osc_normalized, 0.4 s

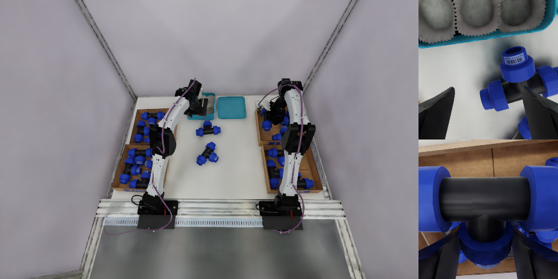R 459 -321 117, 3 25 -97, 99 -10 0, 55. L 500 114 107, 39 -14 -91, -17 -98 7, 75. Camera -159 -4 981, 49 5 -87, 1 -100 -5

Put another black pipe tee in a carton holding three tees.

[0.006, -0.044, -0.068, 0.019, 0.005, 0.070, 0.68, 0.000, -0.087, -0.015, -0.029, 0.000, -0.013, -0.77]
